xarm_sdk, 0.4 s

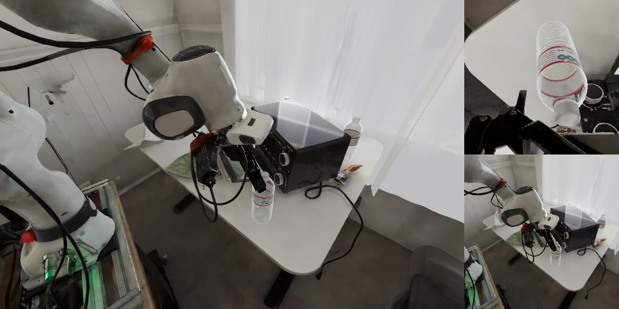R 447 -225 186, 30 -11 -95, 37 93 1, 88. Camera 200 -502 567, 42 66 -62, 81 -58 -7
arm.set_servo_cartesian([446.8, -225.0, 185.5, 179.5, 18.5, 158.3])
arm.set_gripper_position(850)

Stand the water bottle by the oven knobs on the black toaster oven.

arm.set_servo_cartesian([461.4, -232.4, 147.2, 180.2, 18.2, 158.6])
